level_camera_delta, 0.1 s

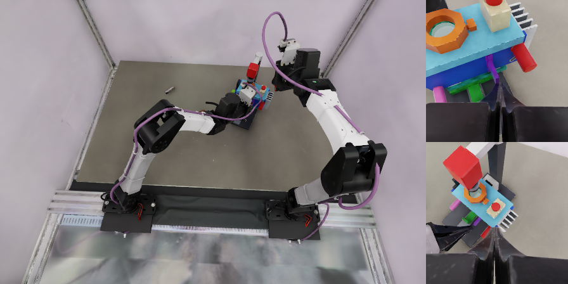R 241 611 609, -24 51 83, 96 0 28, 0. L 171 770 604, 70 27 67, 69 -1 -72, 0. Camera 869, 1 87 49, 100 -2 0

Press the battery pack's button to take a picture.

R500500500500500500500 L501499503501501500500
